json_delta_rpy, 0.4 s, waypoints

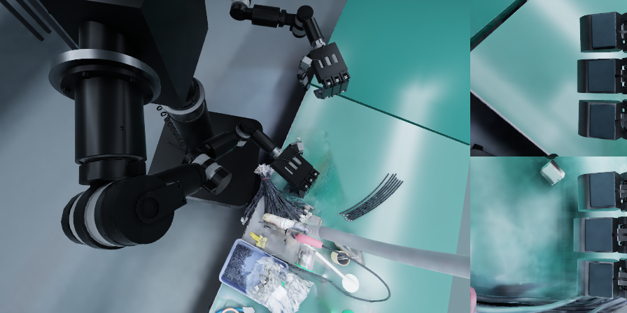R 463 -146 16, -8 3 -100, -35 93 5, 25, tips -111 -69 128, -98 -98 124, -74 -116 125, -51 -134 118. L 472 196 123, 0 13 -99, 92 -38 -5, 26, tips -112 68 129, -97 98 125, -75 118 126, -51 135 118. Base. Camera 258 -416 920, -6 31 -95, 98 19 0

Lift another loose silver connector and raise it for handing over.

{"right": {"position": {"x": 0.0, "y": 0.9, "z": -9.0}, "rotation": {"roll": 0.3, "pitch": -0.4, "yaw": 0.0}, "grip": 0.21, "thumb": {"thumb_x": 0.2, "thumb_y": -0.2, "thumb_z": -0.1}, "index": {"index_x": 0.3, "index_y": 0.5, "index_z": -0.4}, "middle": {"middle_x": 0.2, "middle_y": 0.3, "middle_z": -0.3}, "ring": {"ring_x": 0.4, "ring_y": 0.6, "ring_z": -0.4}}, "left": {"position": {"x": 0.1, "y": 0.0, "z": 0.1}, "grip": 0.22, "thumb": {"thumb_x": -0.4, "thumb_y": -0.2, "thumb_z": 0.1}, "index": {"index_x": 0.4, "index_y": -0.5, "index_z": -0.3}, "middle": {"middle_x": 0.4, "middle_y": -0.5, "middle_z": -0.2}, "ring": {"ring_x": 0.4, "ring_y": -0.6, "ring_z": -0.3}}, "base": {"forward": 0.0, "left": -0.2, "turn_left": 0.0}}
